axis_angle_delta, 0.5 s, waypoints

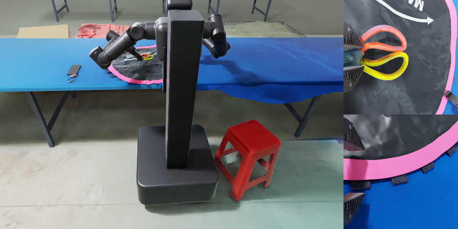R 561 -162 30, 43 2 -90, 5 -100 0, 71. L 436 258 94, 43 -50 -75, -76 -65 -1, 31. Camera -1329 154 894, 78 -8 -62, -8 -100 3

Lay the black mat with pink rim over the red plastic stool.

right position: -0.2 0.1 -0.9; rotation: -0.23 0.78 0.58 0.5; gripper: 2.0
left position: 0.0 0.0 0.0; rotation: -0.12 -0.64 -0.76 0.1; gripper: 0.0
